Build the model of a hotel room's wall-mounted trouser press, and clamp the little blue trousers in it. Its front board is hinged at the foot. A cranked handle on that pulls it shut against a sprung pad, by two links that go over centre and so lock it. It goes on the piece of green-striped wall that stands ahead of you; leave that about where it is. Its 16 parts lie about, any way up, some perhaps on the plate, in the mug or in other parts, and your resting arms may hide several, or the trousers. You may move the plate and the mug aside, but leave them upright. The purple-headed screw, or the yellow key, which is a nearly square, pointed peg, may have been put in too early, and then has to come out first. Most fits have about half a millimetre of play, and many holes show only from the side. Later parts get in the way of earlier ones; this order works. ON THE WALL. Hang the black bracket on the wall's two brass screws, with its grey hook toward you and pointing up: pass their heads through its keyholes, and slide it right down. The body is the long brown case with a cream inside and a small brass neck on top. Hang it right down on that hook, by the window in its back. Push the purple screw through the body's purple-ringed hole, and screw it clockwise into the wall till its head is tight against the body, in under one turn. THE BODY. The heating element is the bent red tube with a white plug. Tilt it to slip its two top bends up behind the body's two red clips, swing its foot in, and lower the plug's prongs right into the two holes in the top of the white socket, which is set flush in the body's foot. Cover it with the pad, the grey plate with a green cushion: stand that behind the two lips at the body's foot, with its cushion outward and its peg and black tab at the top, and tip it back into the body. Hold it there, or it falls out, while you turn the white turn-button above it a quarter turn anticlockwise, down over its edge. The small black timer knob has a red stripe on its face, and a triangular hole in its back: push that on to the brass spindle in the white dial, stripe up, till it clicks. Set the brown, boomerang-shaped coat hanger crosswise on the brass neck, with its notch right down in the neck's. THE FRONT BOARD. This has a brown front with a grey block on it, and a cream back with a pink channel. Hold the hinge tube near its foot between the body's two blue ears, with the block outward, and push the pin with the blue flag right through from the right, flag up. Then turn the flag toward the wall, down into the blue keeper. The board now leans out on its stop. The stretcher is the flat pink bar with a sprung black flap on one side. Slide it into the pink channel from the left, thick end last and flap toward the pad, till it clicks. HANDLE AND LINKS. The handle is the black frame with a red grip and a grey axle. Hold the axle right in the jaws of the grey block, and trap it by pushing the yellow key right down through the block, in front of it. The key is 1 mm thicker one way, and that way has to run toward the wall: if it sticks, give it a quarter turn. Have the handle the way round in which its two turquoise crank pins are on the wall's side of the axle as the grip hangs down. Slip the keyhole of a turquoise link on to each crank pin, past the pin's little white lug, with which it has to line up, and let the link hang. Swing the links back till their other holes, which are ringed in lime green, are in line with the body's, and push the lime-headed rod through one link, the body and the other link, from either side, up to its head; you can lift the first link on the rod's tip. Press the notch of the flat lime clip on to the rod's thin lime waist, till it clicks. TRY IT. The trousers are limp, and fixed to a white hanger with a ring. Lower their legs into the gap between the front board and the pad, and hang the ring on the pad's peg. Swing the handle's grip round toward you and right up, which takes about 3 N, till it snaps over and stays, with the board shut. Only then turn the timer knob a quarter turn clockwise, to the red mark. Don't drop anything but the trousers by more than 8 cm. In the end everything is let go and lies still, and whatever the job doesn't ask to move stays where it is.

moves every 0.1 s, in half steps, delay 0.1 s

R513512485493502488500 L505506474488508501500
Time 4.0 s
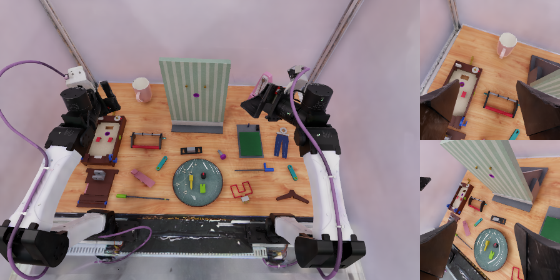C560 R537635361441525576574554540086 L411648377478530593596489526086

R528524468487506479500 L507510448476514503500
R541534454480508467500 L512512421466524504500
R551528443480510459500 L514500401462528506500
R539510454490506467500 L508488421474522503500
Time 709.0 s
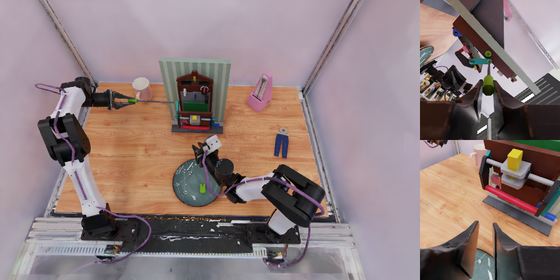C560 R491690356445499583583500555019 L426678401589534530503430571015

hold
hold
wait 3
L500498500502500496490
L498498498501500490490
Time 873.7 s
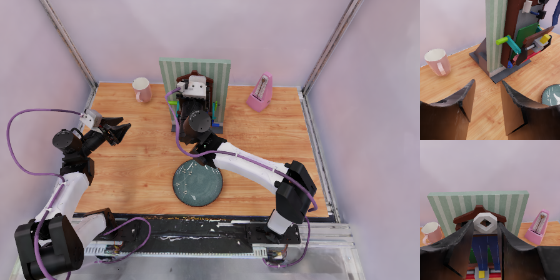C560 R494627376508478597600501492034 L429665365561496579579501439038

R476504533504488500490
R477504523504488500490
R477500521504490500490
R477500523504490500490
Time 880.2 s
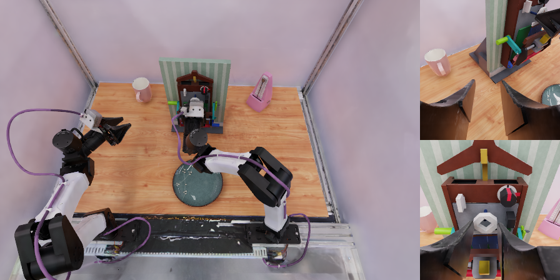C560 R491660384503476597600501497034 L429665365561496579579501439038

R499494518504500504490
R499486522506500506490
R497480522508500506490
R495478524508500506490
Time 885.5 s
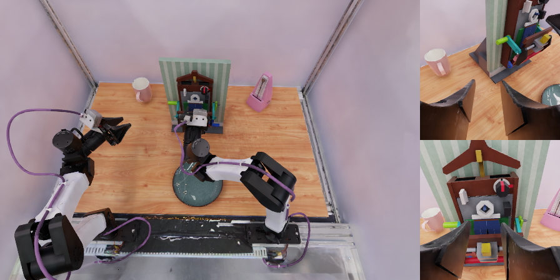C560 R492659375506476597599512497044 L429665365561496579579501439038

R504546460483494549500
R504552468481492549500
R500554472481492549500
R499556474481492549500
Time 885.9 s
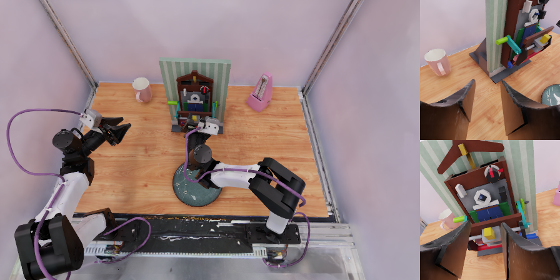C560 R494662369509483598593536497044 L429665365561496579579501439038

R497560476481490549500
R499564478481490549500
R501566482479490549500
R501566484479492549500
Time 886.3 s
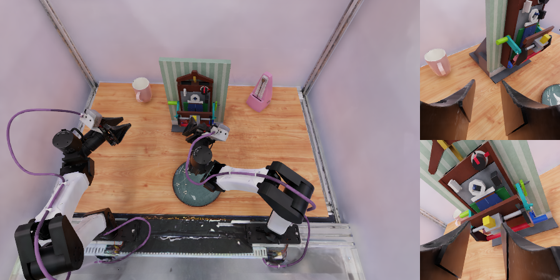C560 R495668367510491599581559498044 L429665365561496579579501439038

R501564484479492549500
R503568486481490549500
R503570488481490547500
R502570492481488549500
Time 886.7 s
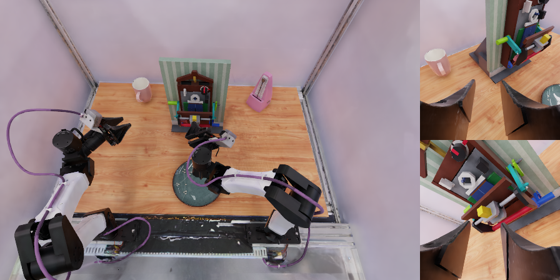C560 R495674365508500600563578495044 L429665365561496579579501439038

R502566494481488549500
R504564498481490551487
R504562498481490551487
R500562500481490551491
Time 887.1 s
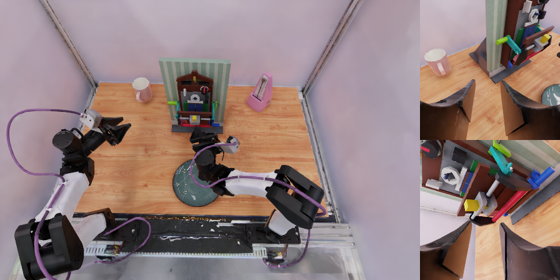C560 R495681364502507600542590492037 L429665365561496579579501439038

R500562502481488551500
R501566512481488551500
R497566518481490547500
R493558516484490537500
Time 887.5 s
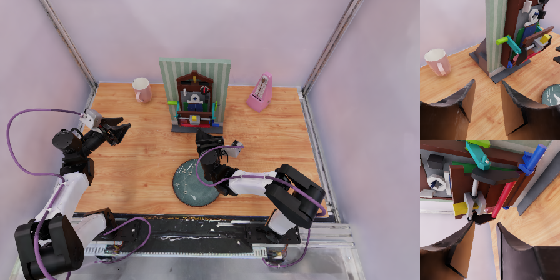C560 R496687365496514599519597487032 L429665365561496579579501439038

R489550515488492527500
R489540515491492519500
R491534517493494514500
R495534518493496510500
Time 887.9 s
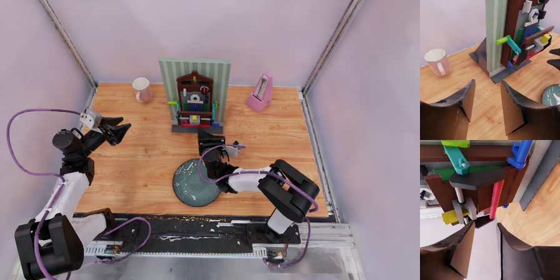C560 R496691368492517598505598483032 L429665365561496579579501439038

R493528518495496510500
R493526518494496508500
R491522519494496508500
R491518517496496508500
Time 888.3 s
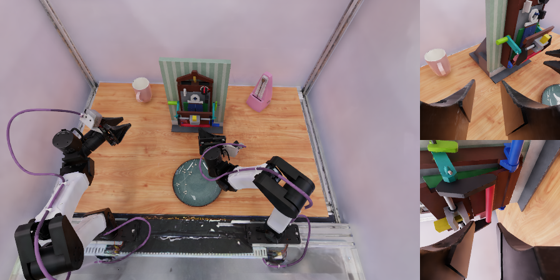C560 R496694370490519598501598481032 L429665365561496579579501439038

R489510513498496506500
R489506511
R488504509
R490504509
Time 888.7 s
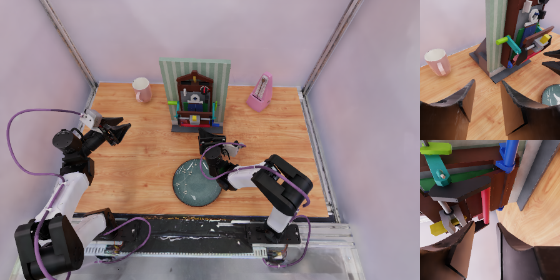C560 R496695371489520597500598480032 L429665365561496579579501439038

R492506508
R492504508
R494498506
R496494504
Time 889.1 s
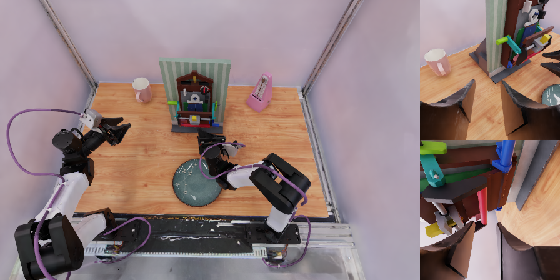C560 R495697372488521597500598479032 L429665365561496579579501439038

R498496500
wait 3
R500502508
R499504516
R497504522
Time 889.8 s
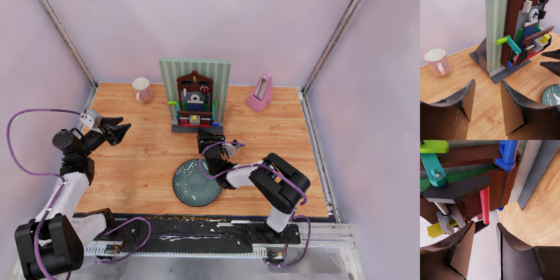C560 R495696372488520597499598480032 L429665365561496579579501439038

R497506526
R497504524
R495504524
R495504522
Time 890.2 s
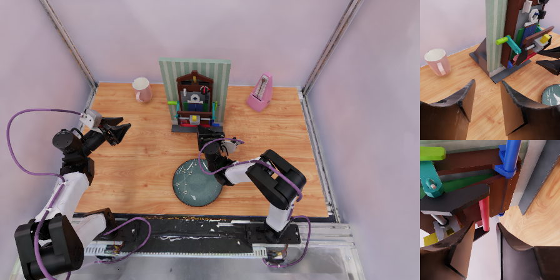C560 R495697377489520597498598479032 L429665365561496579579501439038

R495504520
R495502516
R497502516
R497502516
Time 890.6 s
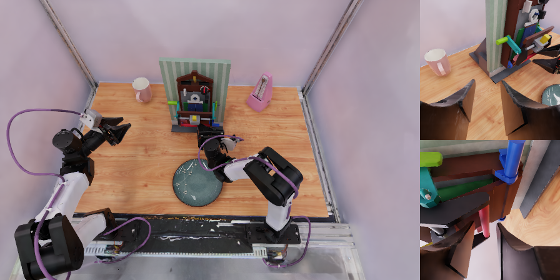C560 R494697380488520597497598479032 L429665365561496579579501439038

R497504516
R497504510
R496502504
hold
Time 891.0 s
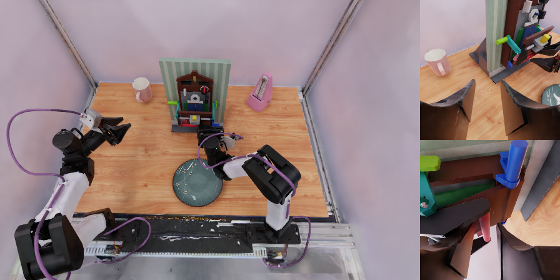C560 R494698382488520597497598479032 L429665365561496579579501439038

hold
hold
R500500502502500498495
R500500502502500498495
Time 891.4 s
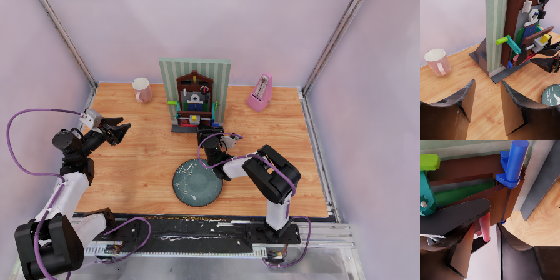C560 R494698382488520597498598479031 L429665365561496579579501439038

R500500500502500500494
R500500500500500500494
R502500500500500500495
R502500500500500500494
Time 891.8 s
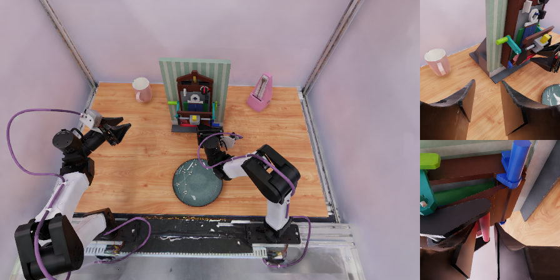C560 R494698382488520597499598480024 L429665365561496579579501439038

R502500500500500500494
R500500500500500500494
R500500500500500500494
R500500498500500500494
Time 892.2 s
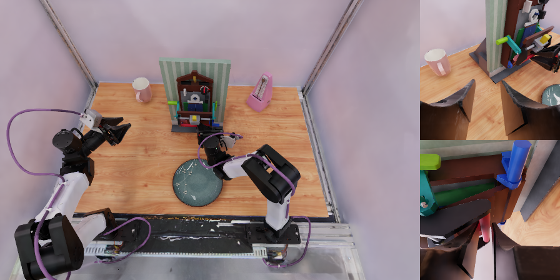C560 R494698382488520597499598480016 L429665365561496579579501439038

R500502498500500500494
R500500498500500500495
R500500500500500500495
R500500500500500500495
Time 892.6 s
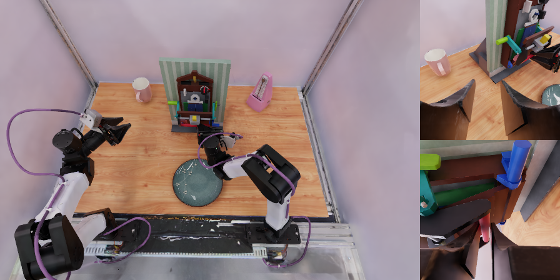C560 R494698382488520597499598480013 L429665365561496579579501439038

R500502498500500500507
hold
hold
hold
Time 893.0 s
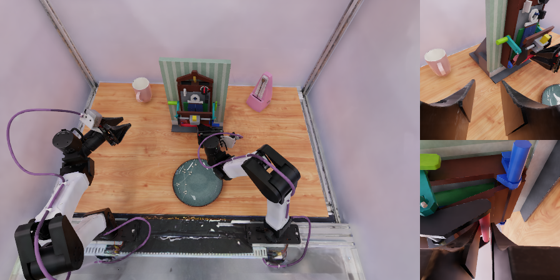C560 R494698382488520597499598480013 L429665365561496579579501439038

R499500486
R497502474
R500498468504500500500
R502496462508502500500
R501492456510502499500
R501486454512502499500
R501478456512500499500
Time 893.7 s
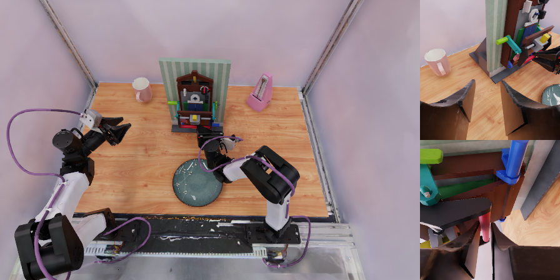C560 R494698379488516598498599483014 L429665365561496579579501439038

R502472458512500499500
R502466460512500499500
R502460460512500499500
R502454464514500501500
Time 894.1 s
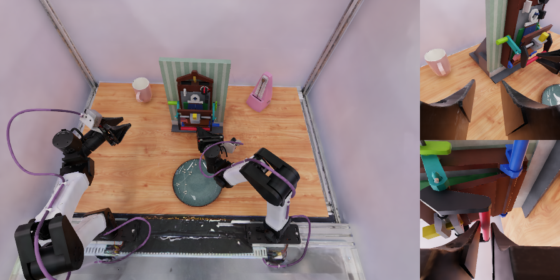C560 R494696376489512599500599487014 L429665365561496579579501439038

R502448466514500501500
R502440472516500503500
R503436476516500505500
R503438480516500507500
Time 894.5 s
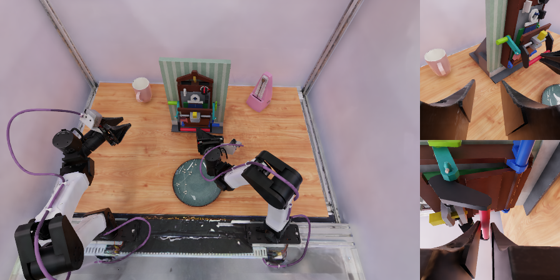C560 R494694373489510599502599490013 L429665365561496579579501439038

R503442482514500507500
R503446484515502509500
R503448486513502511500
R503448486513502511500
